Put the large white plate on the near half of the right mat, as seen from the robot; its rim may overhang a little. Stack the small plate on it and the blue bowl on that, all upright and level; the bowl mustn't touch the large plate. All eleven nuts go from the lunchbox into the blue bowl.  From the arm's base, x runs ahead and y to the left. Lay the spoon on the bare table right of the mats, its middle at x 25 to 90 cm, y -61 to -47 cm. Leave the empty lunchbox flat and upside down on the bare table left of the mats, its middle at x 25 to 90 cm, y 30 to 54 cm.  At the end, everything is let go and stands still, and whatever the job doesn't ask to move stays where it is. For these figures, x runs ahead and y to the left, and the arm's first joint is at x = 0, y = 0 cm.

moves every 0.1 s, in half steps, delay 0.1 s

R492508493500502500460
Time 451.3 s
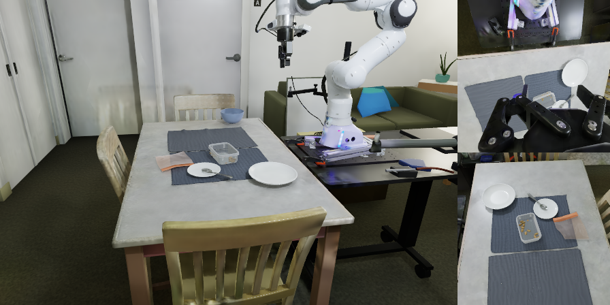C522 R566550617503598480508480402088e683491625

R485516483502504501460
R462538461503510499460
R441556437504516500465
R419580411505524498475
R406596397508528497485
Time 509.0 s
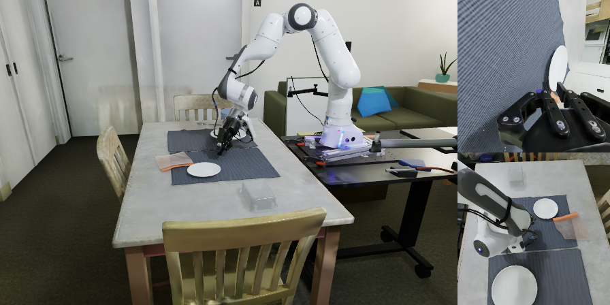C522 R490635572460560431470420448023e575497618

R504484500
R504484500
R506486502
R505486504
R503488503
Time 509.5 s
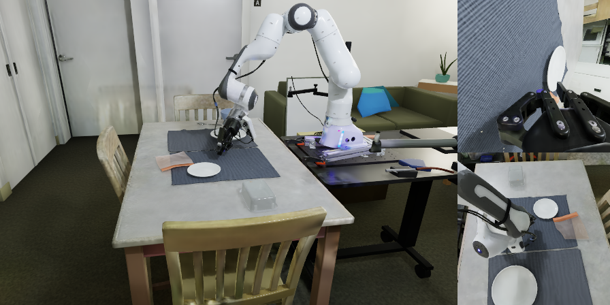C522 R490634572459558430471419449023e575497618

R502490501
R503494499
hold
hold
hold
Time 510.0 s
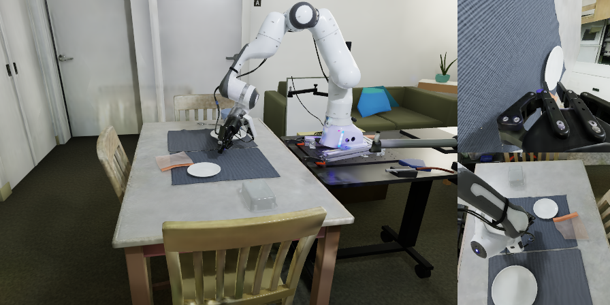C522 R491633572459558430472418449023e576496618

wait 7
R496510494
R492516488
R486534475
R477548465
R471554460
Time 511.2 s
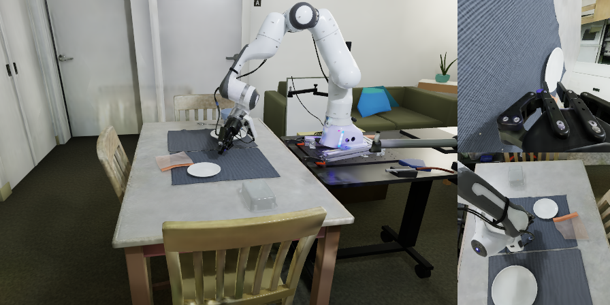C522 R491634571459558429471418450023e575497617

R467556459
R465548464
R465540469
R466530471
R468522472
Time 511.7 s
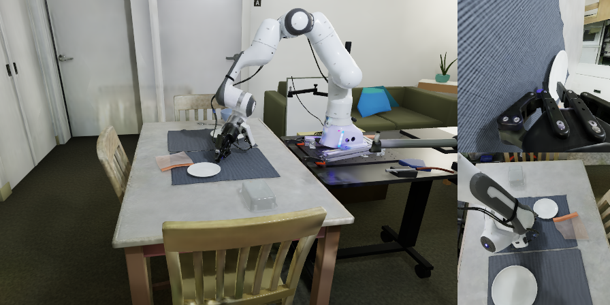C522 R488640563460557428471418451023e570502614

R473518476
R476518480
R480516485
R482516491
R486514497
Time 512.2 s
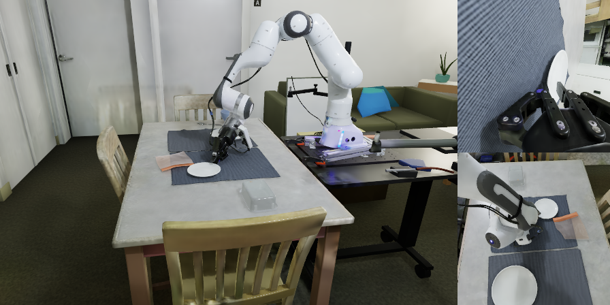C522 R485641559459557429472418450023e568505612

R488514497
R490512498
R490512498
R490510498
R494508500
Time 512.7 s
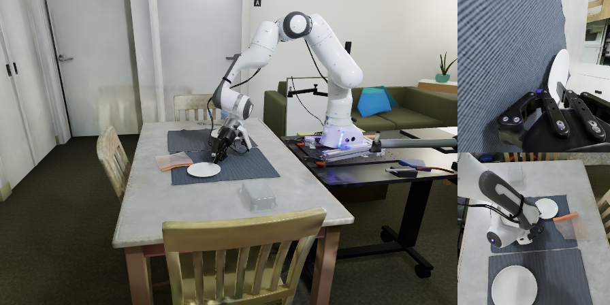C522 R484642559459558429472418450023e568505612

R497508501
R499508504
R500508504
R500508504
R503506503
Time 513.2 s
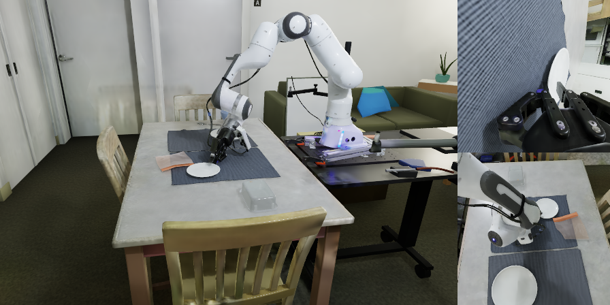C522 R483642558459558429472418450022e567506612

R503506503
R503506503
R503506503
R503506503
R503506503
R503506503500500500477
R503506503500500500477
R501504503500500500481
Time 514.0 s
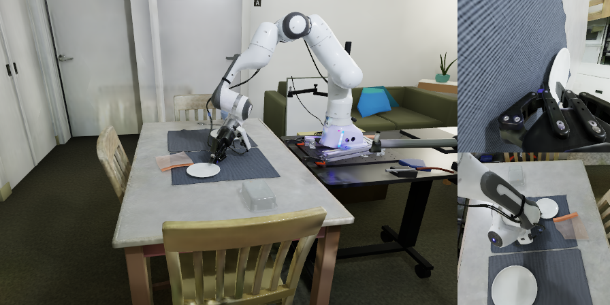C522 R483643559459558430471419449009e567506612

R499496497500498500491
R499494497500498500494
R499494497500498500494
R500494496500498500494
R500494496
R500494496
R501494496
R501494498
R503488499
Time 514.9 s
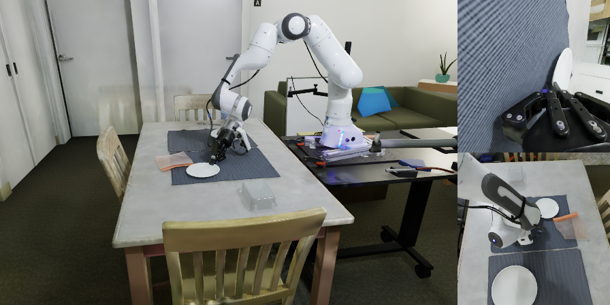C522 R483644559459558430472419449006e567507613

R504482500
R509462504
R514442508
R518426509
R523416512
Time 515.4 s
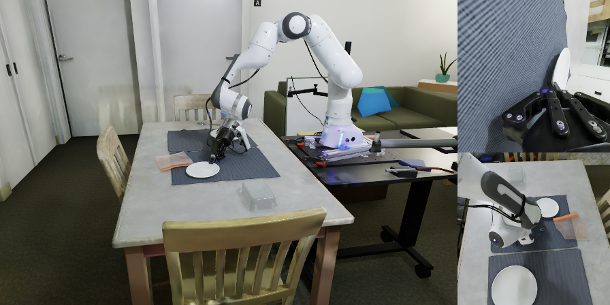C522 R483640559460558429473419449006e568505613

R525426512
R526438510
R523456507
R521468506
R517476505
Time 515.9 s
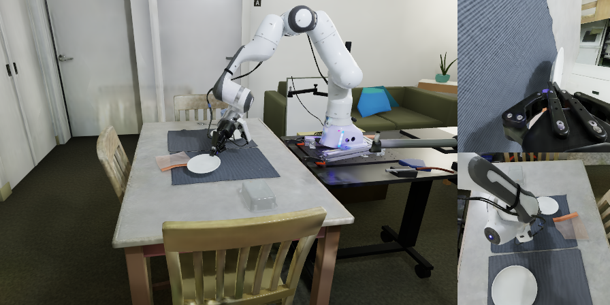C522 R484633560460558430473419448005e573500612

R516478504
R513478505
R513478505
R511478504
R507482503
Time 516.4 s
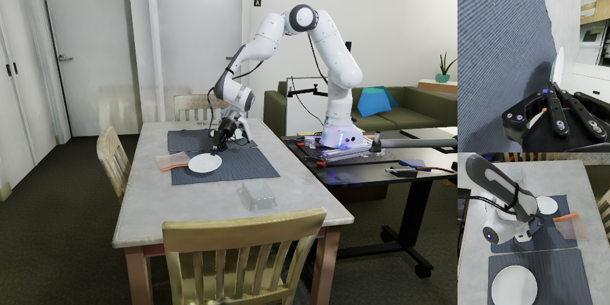C522 R485632560460559430472419448005e574498612

R506488502
R502496501
hold
R498504499
R496504499
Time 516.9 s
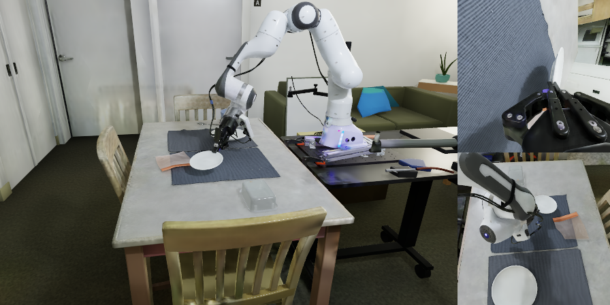C522 R486630560460559430471419449005e576496612

R496504499
R496504499
R496504499
R496504499
R496504499
R496504499
R496504499
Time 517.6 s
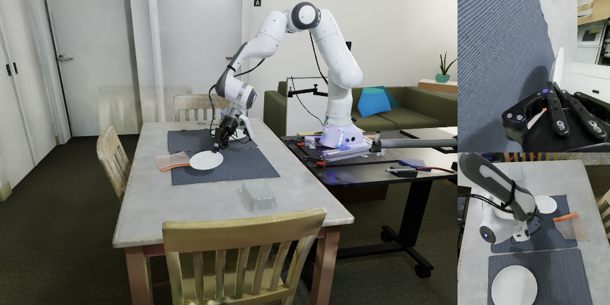C522 R486630560460558430471419449005e576496613

R496502499
R494500500
R503482536499502502495
R513464570499504502495
R527464621499506502495
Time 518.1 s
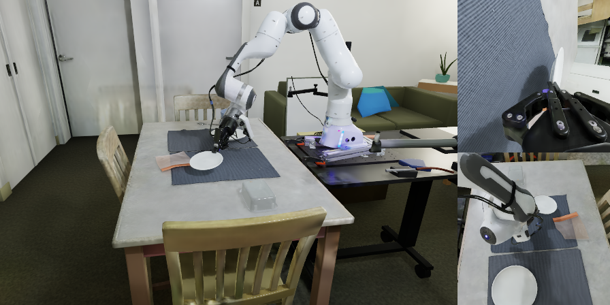C522 R486630562460558429472419449005e576496614

R543464655497508501495
R557468674497510501495
R564472677496510500495
R567476671497510501495
R565478666497508501495
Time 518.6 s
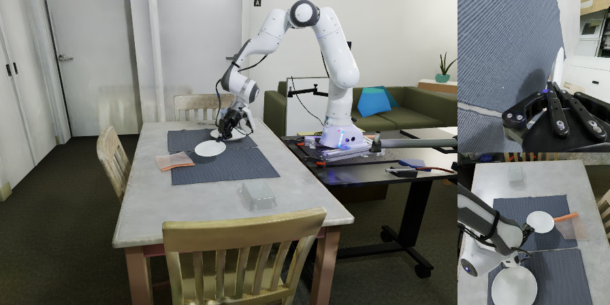C522 R491628596455557431469418452005e581493624

R562480661499508504495
R560480660499506504495
R556480661498506506495
R553482662498506506495
R548482664500508506495
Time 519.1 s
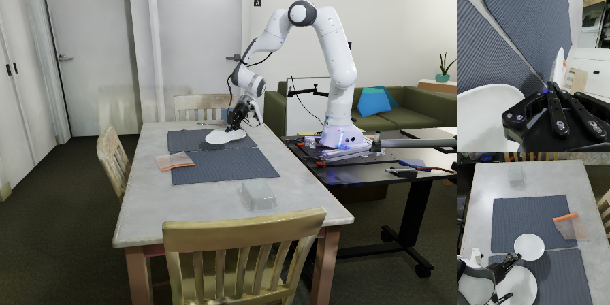C522 R502627630451556433467417455005e585492636

R543486666500506506495
R537496666500506506495
R532508666498506506495
R523532630
R513552596
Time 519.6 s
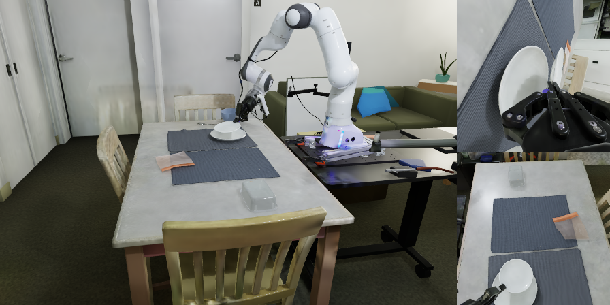C522 R511625659447555435466416458005e588494645

R500562548
R491562516
R487552501
R486540498
R485524500
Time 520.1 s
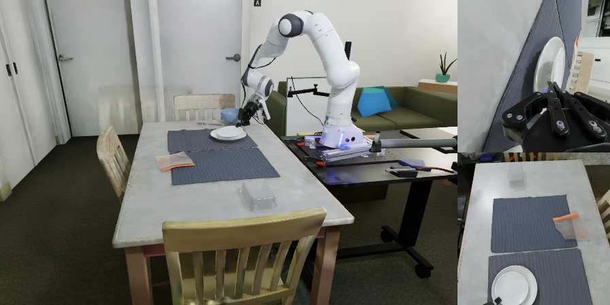C522 R514636668447554435465416458005e584502653

R484512502502502505495
R484502502501502507495
R486502503502502505495
R486502503502502505495
R486502503502502505495
R486502503502502505495
R487502501502502505495
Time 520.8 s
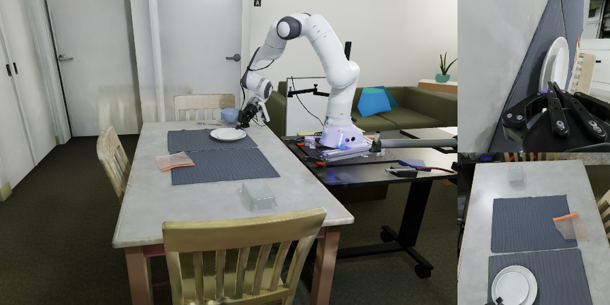C522 R513638668448554434465416458005e582504654

R488500502502502505495
R491500501
R496500500
hold
hold
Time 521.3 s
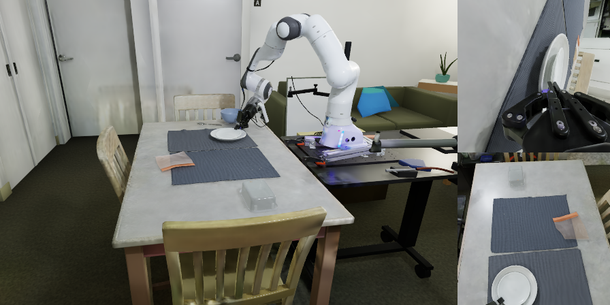C522 R512638668446553435467415458005e582505654

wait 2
R499484502
R500468500
R502456501
R503446499
R508454497
R514466493
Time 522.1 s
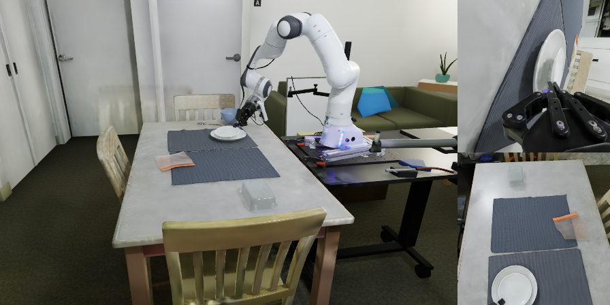C522 R510635669445553436469415457005e583503653

R517478490498500495495
R520486489497500492495
R516488492499500493495
R510490496
R503494497
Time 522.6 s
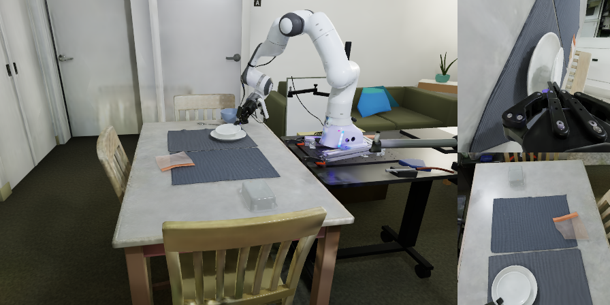C522 R511632668446553435467415458005e584501652

hold
hold
R497504501
R499504502
R499504504
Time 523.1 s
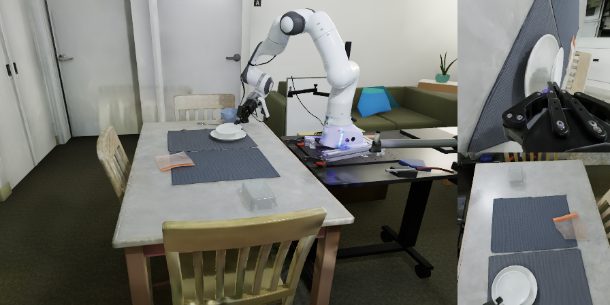C522 R512631668446554435467416458005e585499651

R499504504
R499504502
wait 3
R492492493
R487482484
R487496484
R488512487
R491526490
R493536495
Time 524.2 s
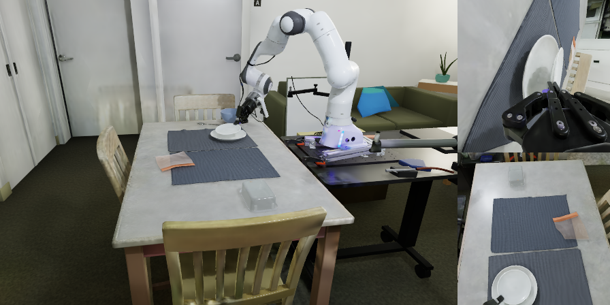C522 R511631666447555435467416457005e584500651

R493540497
R489538500
R486530503500502506495
R483522504500502506495
R483514506500502506495
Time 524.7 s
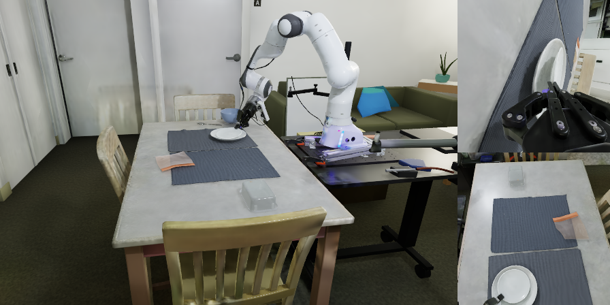C522 R512637665448555435464417458005e582502652

R484510507501502507495
R485508505501502507495
R486508503500502506495
R486508503500502506495
R488508504501502507495
R490508503501500507495
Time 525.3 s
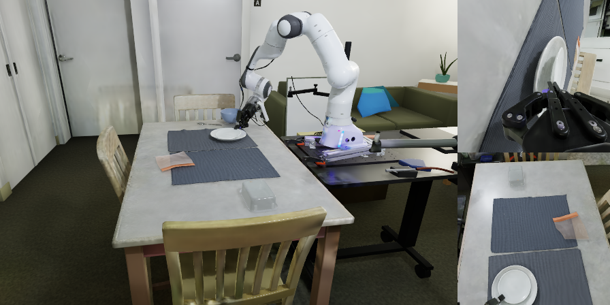C522 R511637665447555435465416458005e582503652

R493506501
R495506502
R497504501
hold
hold
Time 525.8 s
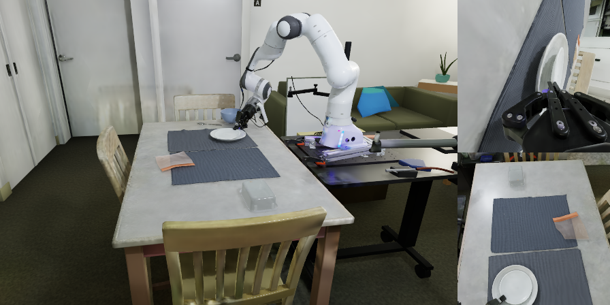C522 R510638666446554435467416458005e582504653

hold
hold
R501500498498500499514
R501500498498500499511
R506492507498500499510
R513482516
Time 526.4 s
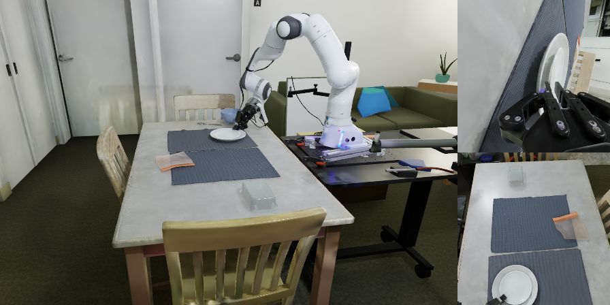C522 R510639666446554435467416458016e582504653

R524464546505504493500
R537450575508510486500
R545438617518518473500
R552434650525528458500
R549432668531534450500
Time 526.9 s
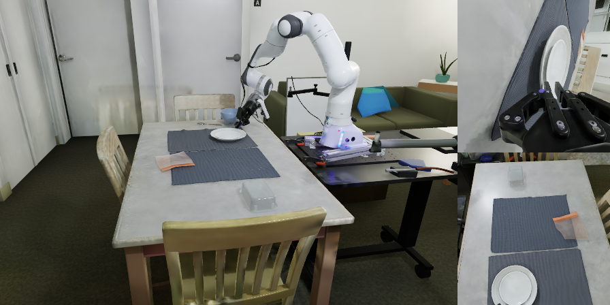C522 R513635678446560441459420455016e584502653

R542430668535538445500
R537432664536538443500
R536436663536540443500
R536442661535540445500
R538446662534540447500
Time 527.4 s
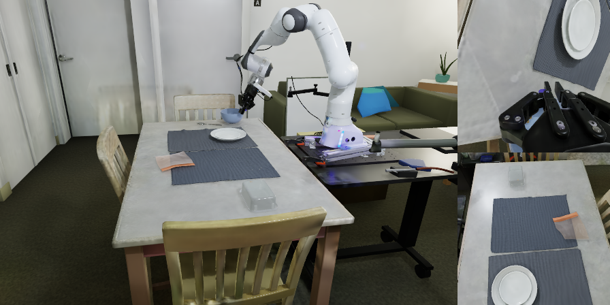C522 R521624714462588472424453454016e587495648

R534456645529536454500
R529466630527532459500
R522480600520524467500
R518490574515518474500
R514496546509512482500
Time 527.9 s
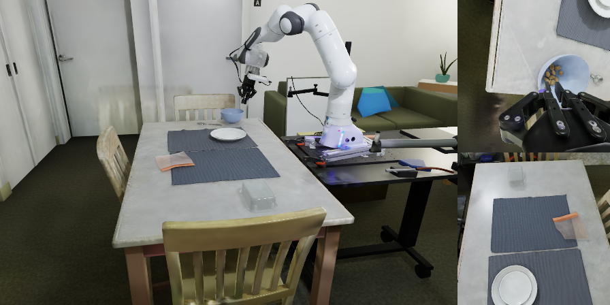C522 R525617734478597490411476462016e584497646

R510498528507508488500
R511496515504506491500
R511492511503504493500
R511490509503504493500
R511490509502504494500
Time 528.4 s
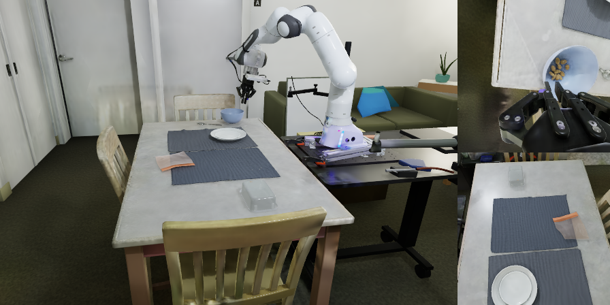C522 R525618738482598493409481464016e582499646

R509492506501504496500
R506496502
R504498500
hold
hold
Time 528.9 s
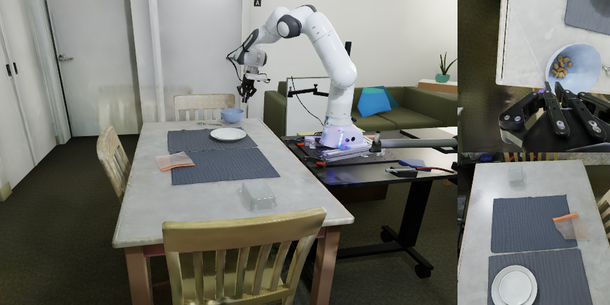C522 R526617739484599495408483466016e582499646

hold
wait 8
R499510497500500500520
R497520497500500500520
R492542493500500500517
R487564490500500500508
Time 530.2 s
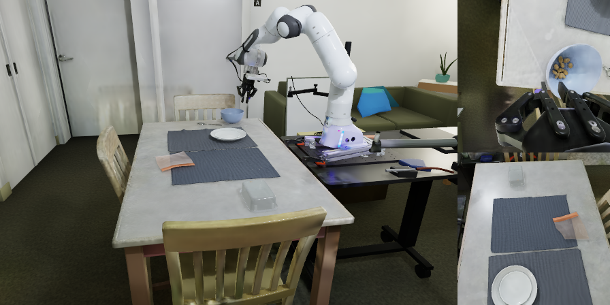C522 R526618739485599494407484466036e581500646

R483574493
R482576501
R484568508
R484558513505500504500
R483544515504498506500
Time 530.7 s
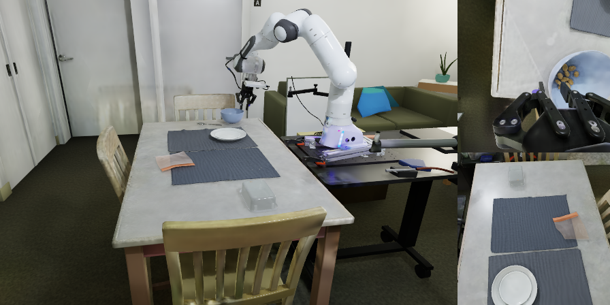C522 R525629735487599493407485466036e578504647

R481536516504498506500
R482526517504498506500
R482522517506498507500
R484516517505498509500
R485512516503498508500
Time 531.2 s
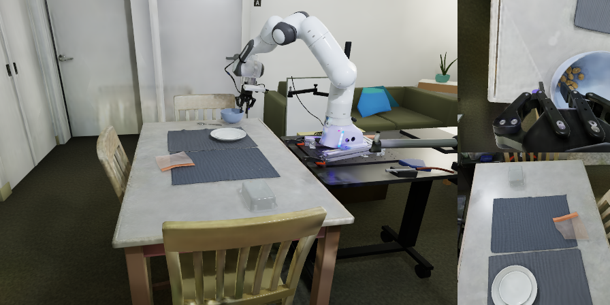C522 R525634735488599493407486467036e576506648

R487510516504498506500
R489508517504498506500
R487508516504496506500
R488510514504496506500
R490510513504498506500
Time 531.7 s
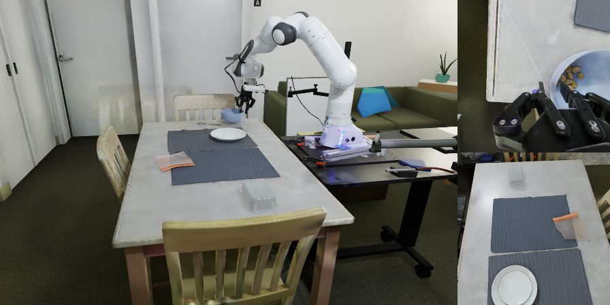C522 R524634736486599494407485466036e576507649

R494508510
R496504505
hold
hold
hold
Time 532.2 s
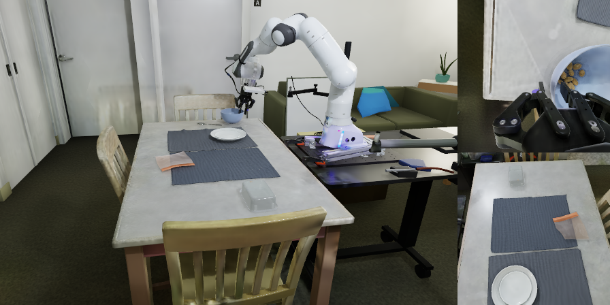C522 R523635737484599495408483466036e576508650

hold
hold
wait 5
R501498498498500499464
R501498498498500499464
R501498498498500499467
